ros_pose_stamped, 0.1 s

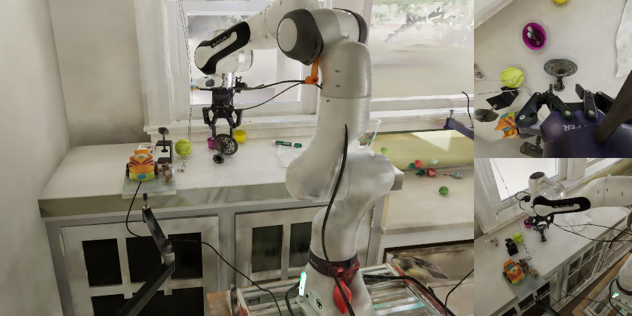R 528 166 96, -8 4 -100, -51 -86 1, 60. Camera -773 439 523, 91 -23 -36, -24 -97 0
pose: {position: {x: 0.5279, y: 0.1661, z: 0.0960}, orientation: {x: -0.963, y: 0.265, z: 0.043, w: 0.007}}
gripper: {position: 0.0602}

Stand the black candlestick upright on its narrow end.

pose: {position: {x: 0.5251, y: 0.1686, z: 0.0949}, orientation: {x: -0.963, y: 0.264, z: 0.053, w: 0.012}}
gripper: {position: 0.0600}
